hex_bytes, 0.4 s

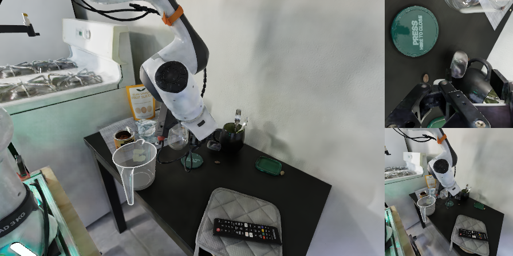R 45 381 572, 24 79 57, 14 -61 78, 55. Camera 513, 2 53 85, 100 -3 0

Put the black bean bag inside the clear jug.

7E27FC8987B97D486B60D
